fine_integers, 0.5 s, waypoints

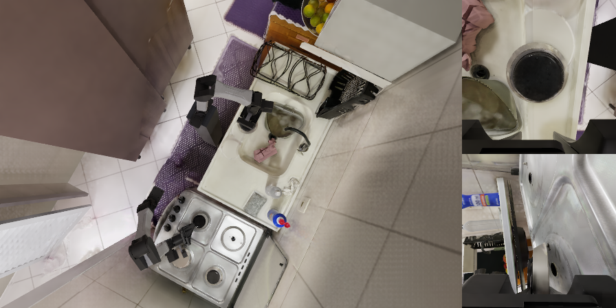R 272 -310 37, 61 73 -31, -22 -22 -95, 25. L 281 447 159, 1 -5 -100, -100 -1 -1, 47. Camera 345 42 1466, -5 9 -99, 89 46 0
27176,-30995,3683,-17889,6700,-4541,2511,28066,44704,15852,22066,-21911,716,4706

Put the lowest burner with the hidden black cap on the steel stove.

27401,-31589,1825,-19111,6950,-4592,2282,28016,44686,15850,22058,-21901,706,4710
